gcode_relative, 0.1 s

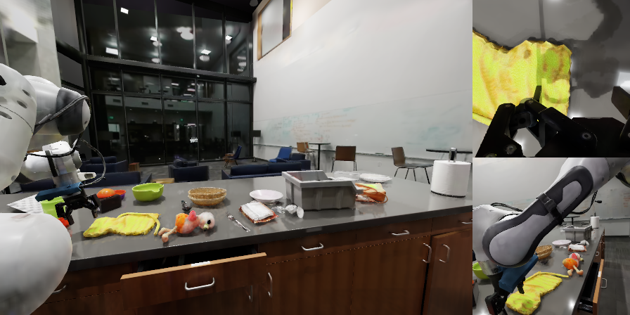R 576 -377 57, -16 -12 -98, 74 64 -20, 88. Camera -337 -14 416, 44 -89 -12, -90 -44 -1

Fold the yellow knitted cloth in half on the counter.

G4 P0
